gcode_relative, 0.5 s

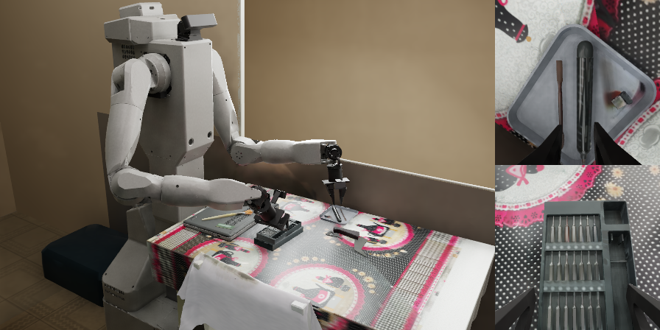R 538 -48 53, 5 64 -77, 100 -7 0, 78. L 645 252 64, 19 -10 -98, -81 -58 -10, 27. Camera 1354 -1455 888, -53 78 -34, 83 56 0

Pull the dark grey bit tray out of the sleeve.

T1 G91 G1 X0.4 Y-0.6 Z10.5 A-0.1 B-0.3 C-0.5 S47.7
T2 G91 G1 X0.0 Y0.0 Z0.0 A0.0 B0.0 C0.0 S26.8
